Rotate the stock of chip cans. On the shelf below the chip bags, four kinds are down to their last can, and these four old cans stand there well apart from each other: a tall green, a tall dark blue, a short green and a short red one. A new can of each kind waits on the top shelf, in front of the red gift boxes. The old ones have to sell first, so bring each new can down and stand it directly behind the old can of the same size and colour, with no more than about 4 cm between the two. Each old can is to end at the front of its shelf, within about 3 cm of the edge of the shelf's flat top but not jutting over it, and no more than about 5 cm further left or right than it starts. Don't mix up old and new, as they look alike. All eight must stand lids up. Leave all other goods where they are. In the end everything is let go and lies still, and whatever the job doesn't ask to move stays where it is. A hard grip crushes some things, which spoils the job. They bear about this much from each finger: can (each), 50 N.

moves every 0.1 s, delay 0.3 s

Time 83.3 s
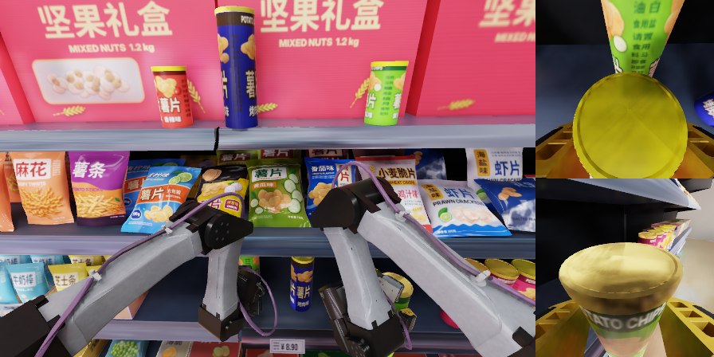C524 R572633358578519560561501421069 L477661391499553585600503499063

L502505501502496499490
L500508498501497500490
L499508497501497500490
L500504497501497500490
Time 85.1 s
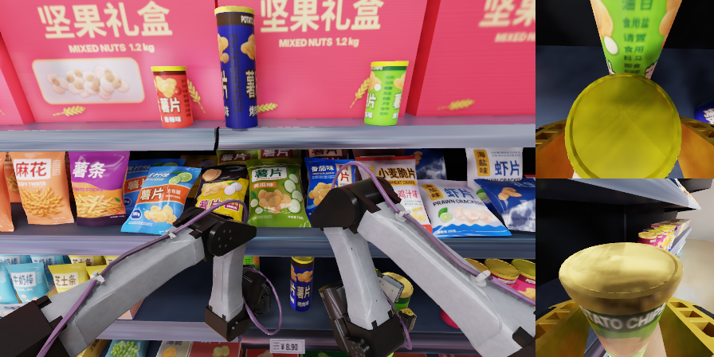C524 R572633358578519560561501421069 L479664392497551586600502502092

L503474467505497497500
L502458462504496498500
L504439459503497499500
L513420470505497497500
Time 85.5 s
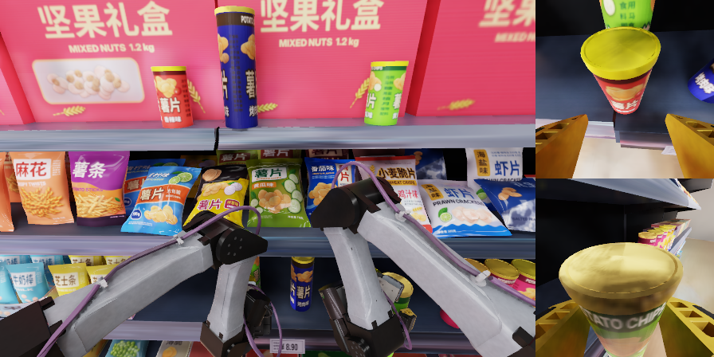C524 R572633358578519560561501421069 L480666378498554584600505500092

L516410484507497496500
L510412487505496497500
L499417487503496500500
L490423487500497503500
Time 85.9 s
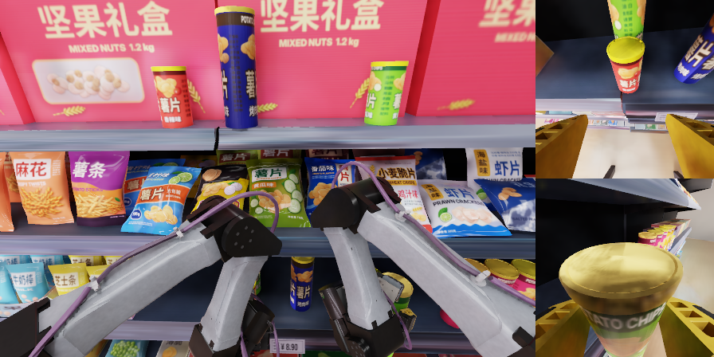C524 R572633358578519560561501421069 L480651362497555584600508498092

L486426492500497504500
L486427496499498504500
L484427498500499504500
L480429499499500506500
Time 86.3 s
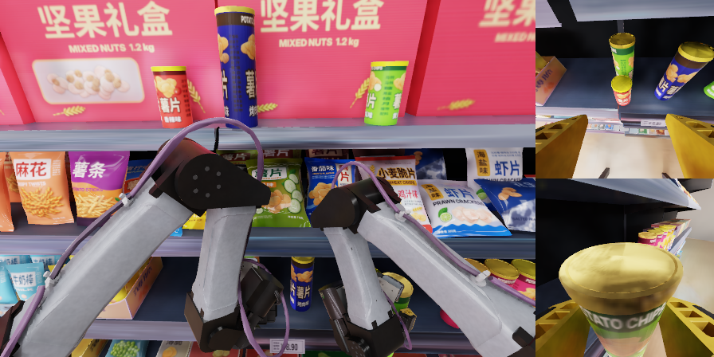C524 R572633358578519560561501421069 L483624359498551586600504500092

L475433499499501507500
L471436500498501508500
L469438498497502509500
L471440496496503509500
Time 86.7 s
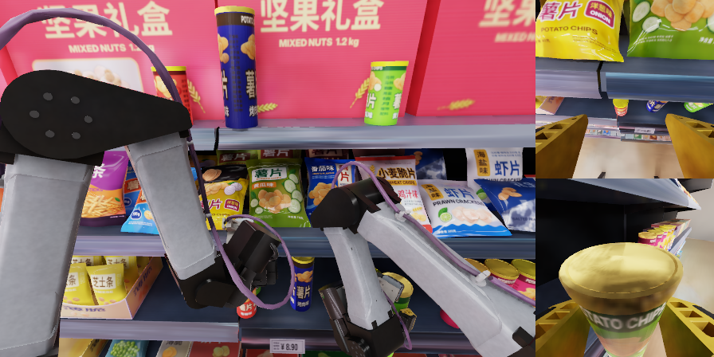C524 R572633358578519560561501421069 L483597361500546589600499500092

L472439496497505508500
L475436497498505506500
L475434496499506505500
L475434495499506505500
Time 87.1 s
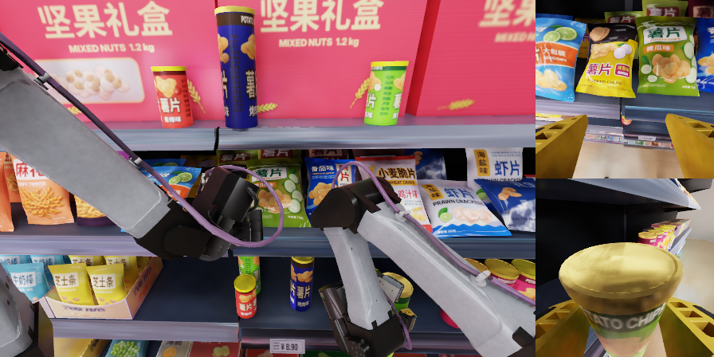C524 R572633358578519560561501421069 L475574362498543590600500502092

L474435494499507505500
L473436493499507504500
L473438493500507504500
L474439493501507504500
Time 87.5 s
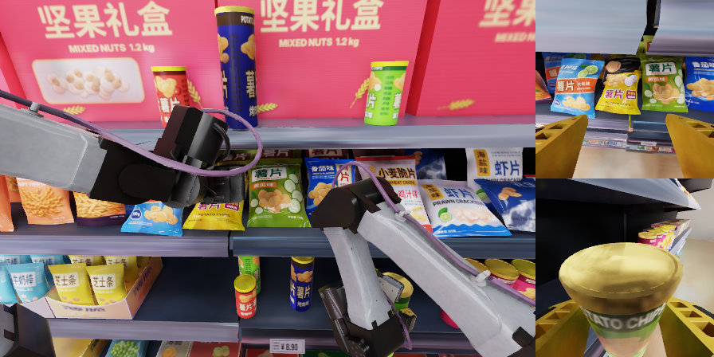C524 R572633358578519560561501421069 L469554363499540592600500501092

L475438495501507503500
L475436498502507503500
L477439500503507502500
L480445500503507502500
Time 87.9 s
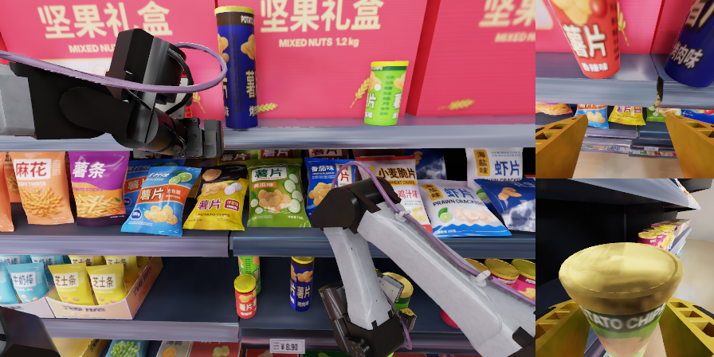C524 R572633358578519560561501421069 L459530364500536593600500500092

L488460498501507502500
L493471497500507502500
L499486496499507502500
L501493495499506502500
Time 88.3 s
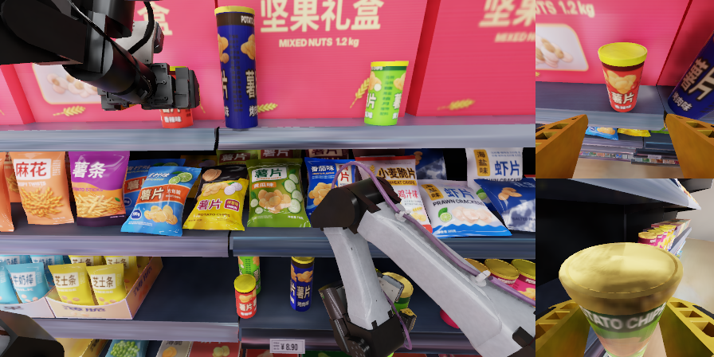C524 R572633358578519560561501421069 L450510367500531595600500500092

L502495494500506501500
L502493495501505500500
L501491495502504500500
L500491496502503500500
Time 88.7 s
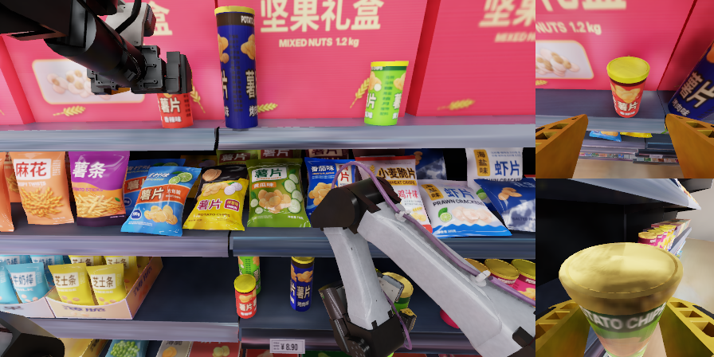C524 R572633358578519560561501421069 L448507367501532595600501498092

L500490496502503500500
L499491496502502499500
L499493496
L499496497
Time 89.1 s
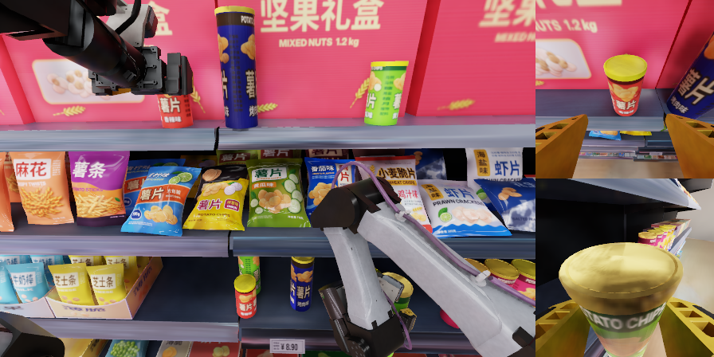C524 R572633358578519560561501421069 L449507367503533594600502496092

L499497498
hold
hold
hold
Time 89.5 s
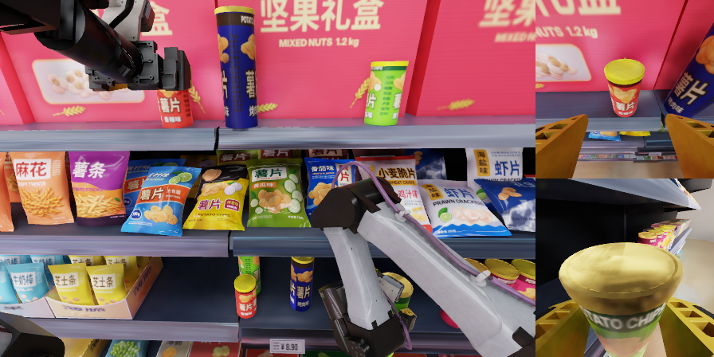C524 R572633358578519560561501421069 L449505366505532595600501494092

L500499512
L500499524
L502500535
L505503540
L507502532
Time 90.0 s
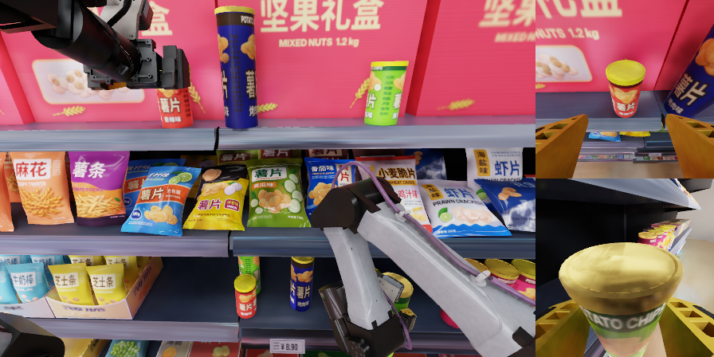C524 R572633358578519560561501421069 L448504367505531595600501495092

L507496527503502500500
L507492524505501499500
L506492525505501499500
L505496524504501499500
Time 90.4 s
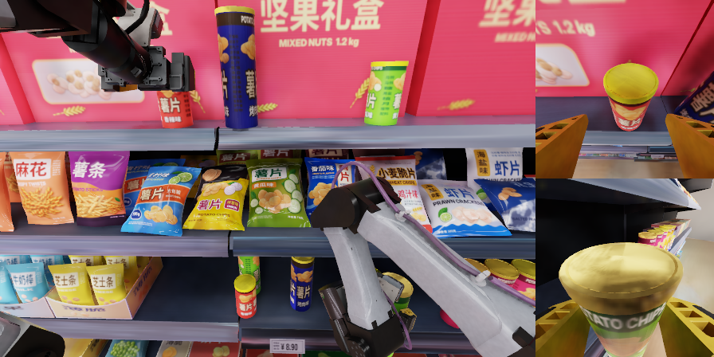C524 R572633358578519560561501421069 L448507376503535593600502495092

L504498520
L504497518503501499500
L505496517503501499500
L505496518503501499500
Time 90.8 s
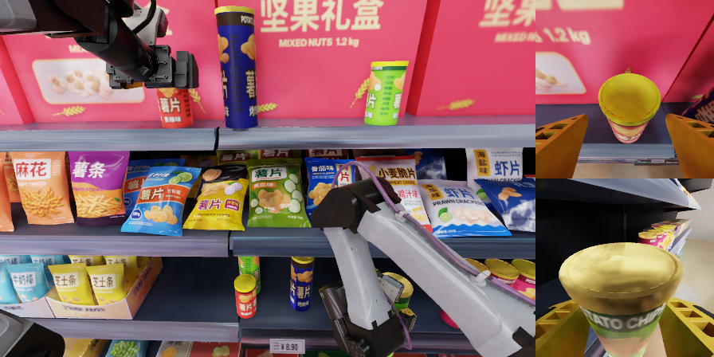C524 R572633358578519560561501421069 L448506381504534594600502495092

L505497519
L504498516
L504499513
L504498510
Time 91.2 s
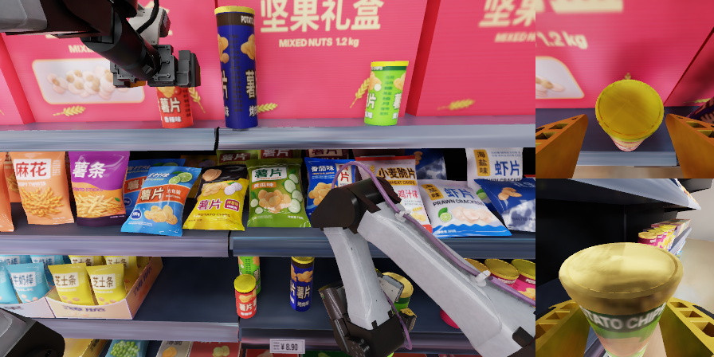C524 R572633358578519560561501421069 L449505383504534594600502495092

L503498510
L503498510
L503499509
L503499508
L502499505
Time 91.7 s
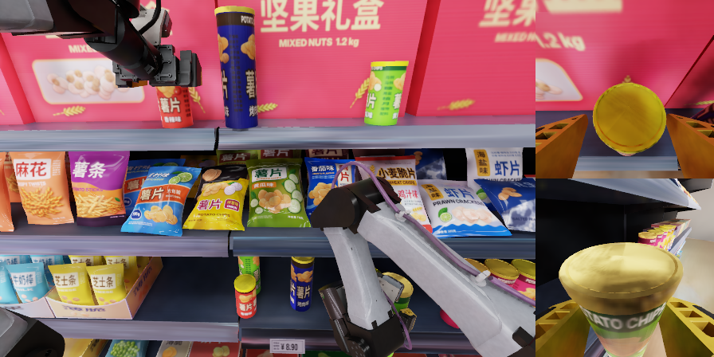C524 R572633358578519560561501421069 L449505385505534594600502494092

L501500503
L501500501
hold
hold
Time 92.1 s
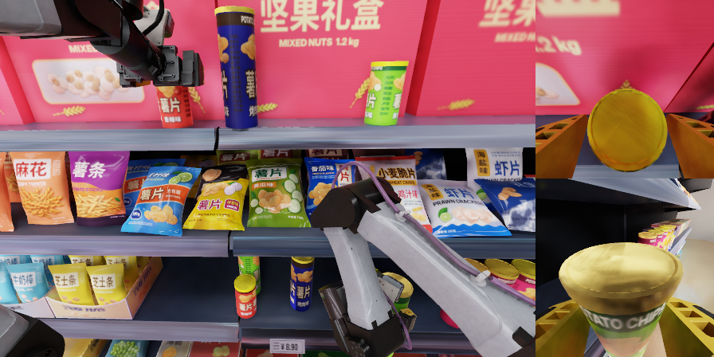C524 R572633358578519560561501421069 L449505387505532595600501494092

L500502499
L500502499
L500502499
hold
L500502499
L500502500
L500502500
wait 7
L500502500499500500493
L500502499499500500493
L500501499499499500487
L500501499500500500487
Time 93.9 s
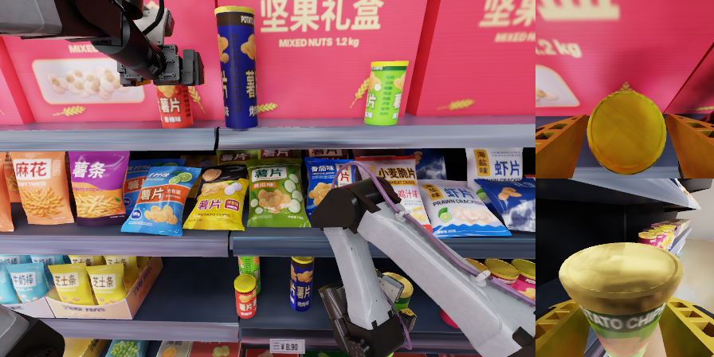C524 R572633358578519560561501421069 L450505387505531595600501494091

L500501499500500500487
L500501499500500500487
L500501499500500500487
L500501499500500500487
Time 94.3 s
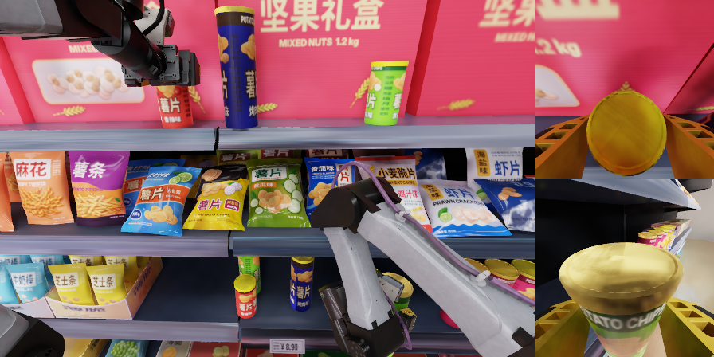C524 R572633358578519560561501421069 L450505387505531595600501494074

L500501499500500500487
L500501499500500500493
L500501499500500500493
L500501500500500500493
